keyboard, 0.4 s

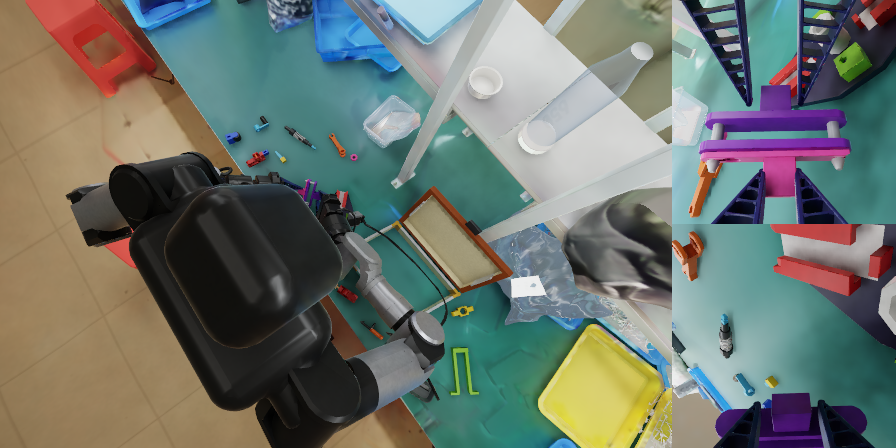R -57 972 315, -21 62 76, -27 71 -66, 36. L -121 971 335, 90 42 9, -26 71 -65, 20. Camera 1044, 0 97 23, 100 0 0

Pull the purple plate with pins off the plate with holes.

R> a2 x36 L> x20
